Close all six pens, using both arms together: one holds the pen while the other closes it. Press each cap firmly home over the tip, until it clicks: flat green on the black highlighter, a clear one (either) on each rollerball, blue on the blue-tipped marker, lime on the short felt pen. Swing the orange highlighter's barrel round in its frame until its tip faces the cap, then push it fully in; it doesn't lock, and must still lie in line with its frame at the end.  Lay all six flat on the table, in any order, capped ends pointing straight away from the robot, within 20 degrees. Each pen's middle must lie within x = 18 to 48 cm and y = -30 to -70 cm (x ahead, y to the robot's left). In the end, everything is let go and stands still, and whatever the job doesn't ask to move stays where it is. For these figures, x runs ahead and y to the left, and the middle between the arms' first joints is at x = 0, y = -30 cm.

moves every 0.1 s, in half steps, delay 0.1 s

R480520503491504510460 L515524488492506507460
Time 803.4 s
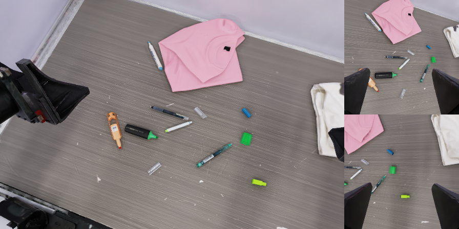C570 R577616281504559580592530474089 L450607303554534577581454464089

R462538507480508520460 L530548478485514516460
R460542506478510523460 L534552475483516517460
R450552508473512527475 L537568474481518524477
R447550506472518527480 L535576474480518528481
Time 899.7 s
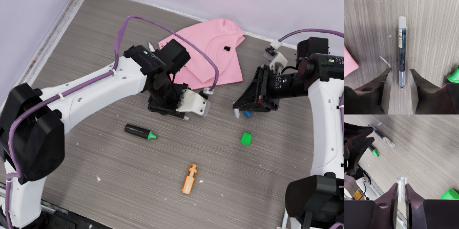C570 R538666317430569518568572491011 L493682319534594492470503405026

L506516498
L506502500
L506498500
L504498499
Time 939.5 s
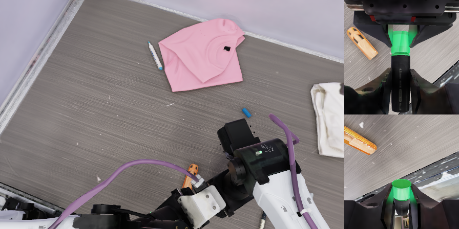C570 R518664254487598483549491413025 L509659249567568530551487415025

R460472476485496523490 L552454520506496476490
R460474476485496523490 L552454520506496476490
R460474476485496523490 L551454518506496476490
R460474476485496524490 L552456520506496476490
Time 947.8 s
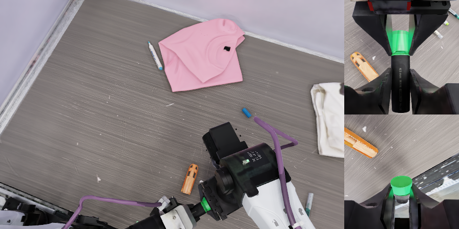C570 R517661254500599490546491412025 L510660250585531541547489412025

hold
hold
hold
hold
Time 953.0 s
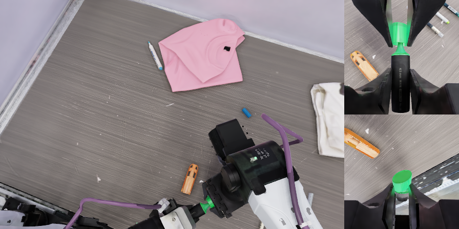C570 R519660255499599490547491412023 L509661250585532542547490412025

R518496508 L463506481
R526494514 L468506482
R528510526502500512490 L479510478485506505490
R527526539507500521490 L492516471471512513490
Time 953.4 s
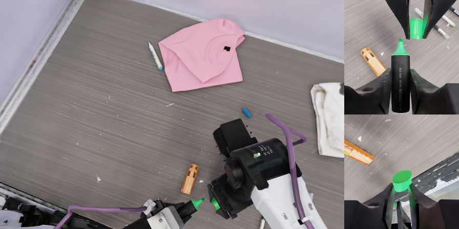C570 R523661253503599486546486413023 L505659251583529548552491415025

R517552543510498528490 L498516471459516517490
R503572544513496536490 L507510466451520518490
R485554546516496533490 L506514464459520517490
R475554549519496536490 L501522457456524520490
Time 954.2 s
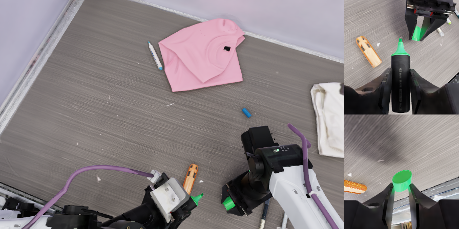C570 R531679254491598480549487414023 L505657253579547539555473421025

R474522546519502519490 L500512453459522515490
R475518543519502517490 L503508454454522514490
R478512544518502515490 L499514451451524518490
R477510542518502515490 L498518452457522516490
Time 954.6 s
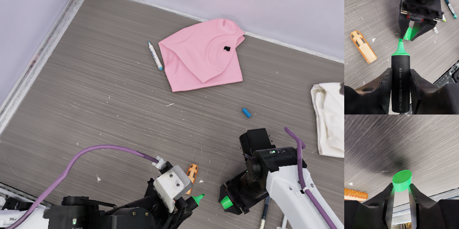C570 R531684254489598481550489414023 L505655253578554532556464425025

R478508538516504515490 L499520451466522512490
R478504538516504515521 L496526446474522511490
R479502535516504515521 L497524450478522510490
R479500535516502514520 L499520456482520509490
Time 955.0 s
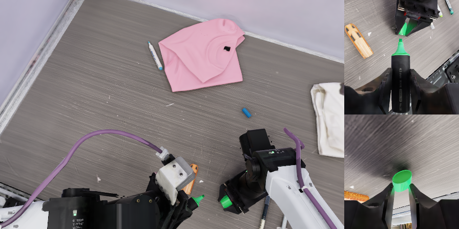C570 R531685255488598482550490414032 L505655253577559526556459428025

R479496535516502514500 L500518460483518506490
R483496540512504517500 L502514463485516505490
R488496543512504521500 L502506470488514502490
R494498543508504523500 L502500476492512501490
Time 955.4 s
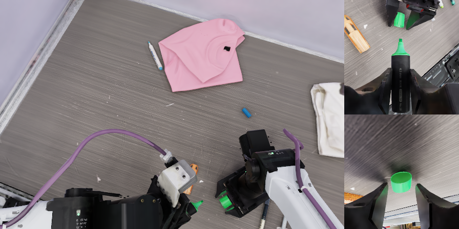C570 R530686255487598483550491414042 L505657250575562520555457428025

R499496543508502523500 L502496482495508498490
R497492544511500517500 L502496489497506499490
R494496543513500512500 L502498493
R493500541513500508500
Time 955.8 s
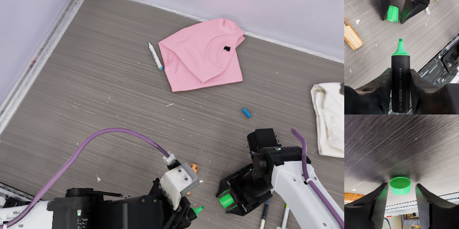C570 R531687256479595479549492413042 L505657248576563515552455427025

R493500541515502505500
R493500541515502505500
R493500541514502503500
R493500541514502503500
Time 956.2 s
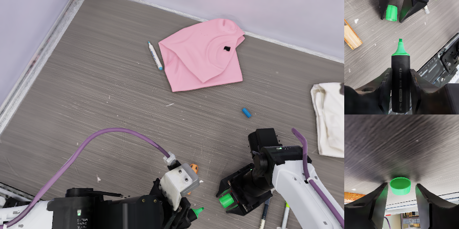C570 R531687256478595479550493414042 L505657248576563515552455427025

R493500541514502503500
R493500541515502505500
R494498536514502503500
R496498531511502502500
R498498524509502501500
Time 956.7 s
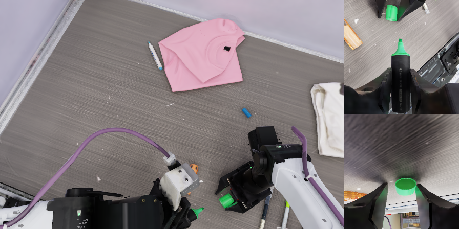C570 R530687258477595481550496414042 L505657248576563515552455427025

R498498513
hold
R501498496
R500496494
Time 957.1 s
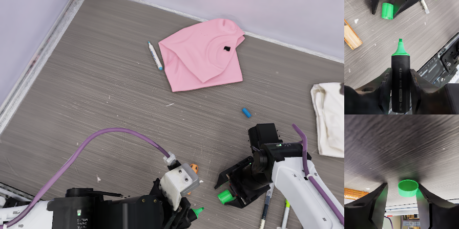C570 R530687261476596485550499413042 L505657248576563515551455427025

R500496494
R501498496
hold
R501498497
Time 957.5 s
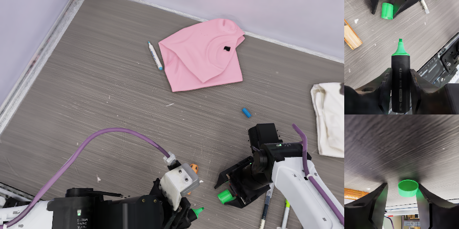C570 R530687261476596485549499413043 L505657248576563515551455427025

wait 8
R505498492
R512498485
R510498486
R508498487
R503498484500498500460
R501498485498498501460
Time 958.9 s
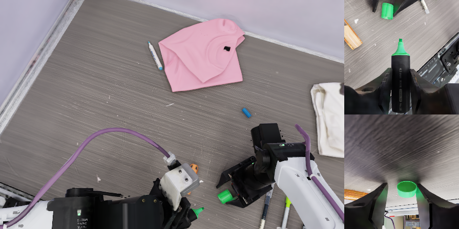C570 R531687261476596486548499412036 L505657248576563515551455427025

R501498485498498501471
R501498485501498502476
R499498485501498502476
R498498490501498502476
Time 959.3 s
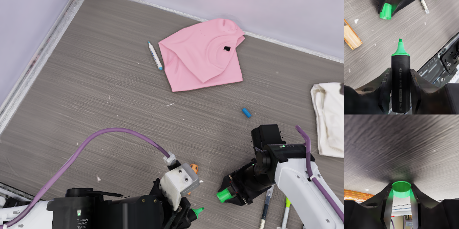C570 R531687260476596485548498412025 L505657248576563515551455427025

R499476503501496502490
R500456506501494502490
R489424504507496512490
R479398507514500522490
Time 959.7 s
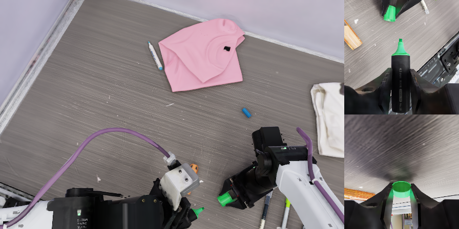C570 R532685258476596484549497413025 L505657248576563515551454427025

R467394501519504534490
R454402497520504544490
R440418494520504548490
R431432487516502551490
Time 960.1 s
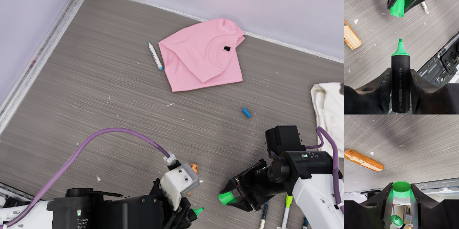C570 R529671259465594495547512413025 L505657248576563515551455427025

R444458486510500541490
R460474500508500529490
R473486508504500518490
R480492509502500512490
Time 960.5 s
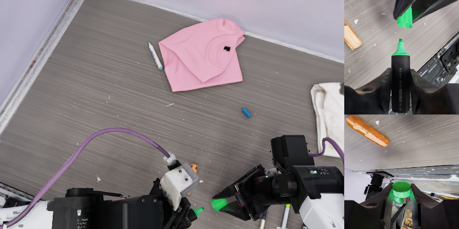C570 R524665255451587499544523413025 L505657248576563515551455427025

R484494508502500510490
R484496508502500510490
R488496507501500508490
R491500505
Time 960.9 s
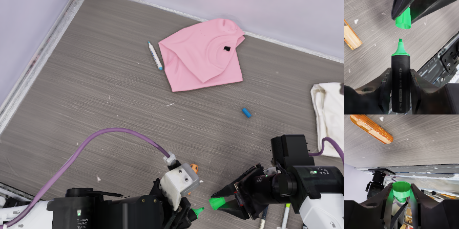C570 R522664256449586500543526413025 L505657248576563515551455427025

R495502504
R498504501
R500504500
R500504500
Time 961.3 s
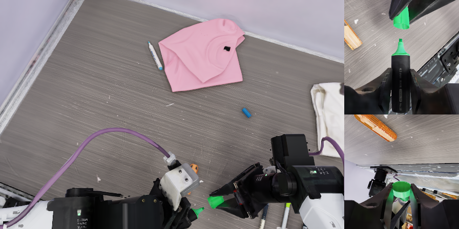C570 R522663257447585501542527413025 L505657248576563515551455427025

R500504500
hold
hold
hold
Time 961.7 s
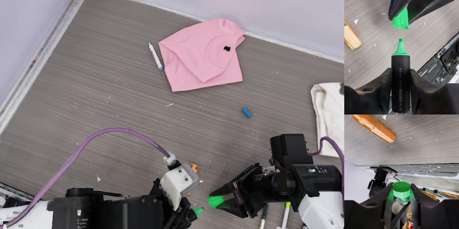C570 R522664257447585500542526413025 L505657248576563515551455427025

hold
R496500495
R490500491
R487500488
R484500486
R487496488
R490492491
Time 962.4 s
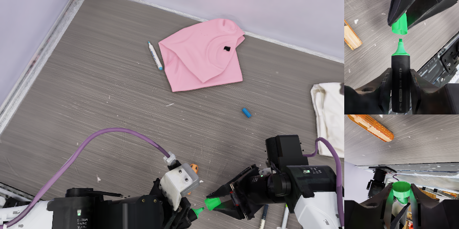C570 R520665256447585498542524413025 L505657248576563515551455427025

R493490492
R494492494506502498490
R494492494
R496494495
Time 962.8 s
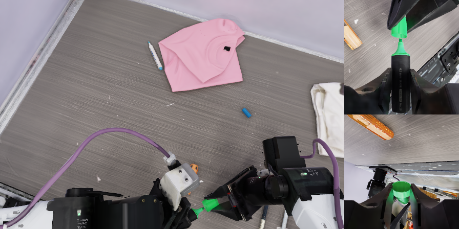C570 R518665255447585498542524412025 L505657248576563515551455427025

R499494496
R501494496
R501496496
R501496496
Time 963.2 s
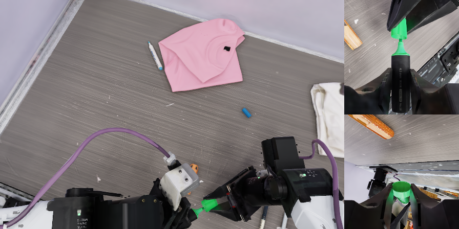C570 R518664255447585498541524412025 L505657248576563515551455427025

R501496496
hold
hold
hold
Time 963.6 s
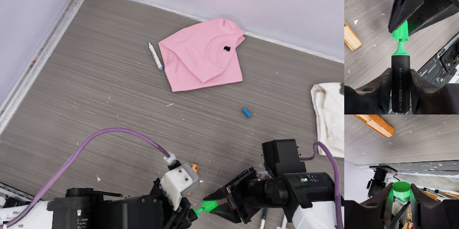C570 R518664254447585500541526413025 L505657248577563515551454427025

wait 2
R503500501
R503498503
R503498501
R500498500
hold
R497496499
R495496498
R494496496
R495496498
hold
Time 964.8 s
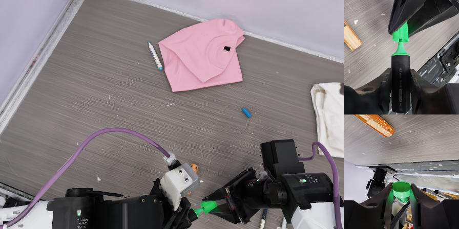C570 R517664254448585500542526413025 L505657248577563515551454427025

hold
hold
R499498498487496494490 L503502501512502509490
R501498496474494486490 L506502504524504515490
R503498497463492479490 L509502507537506521490
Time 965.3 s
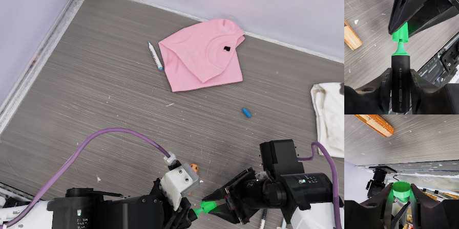C570 R517663254449586499542525413025 L505657248576563515552456426025

R505502496455492476490 L511506507542508523490
R507504489453492475490 L508508505545510524490
R507502489454490472490 L510506503545512524490
R509502490467494478490 L513506506532510518490
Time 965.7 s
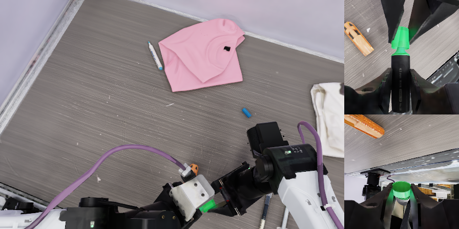C570 R517663254457588481548504412025 L507657249569567526553478418025

R508502493477498485490 L521506512519506510490
R491490482480500499490 L533490514509502495490
R473476472478500510490 L545472518505498483490
R456462461473498520490 L555454516503496473490
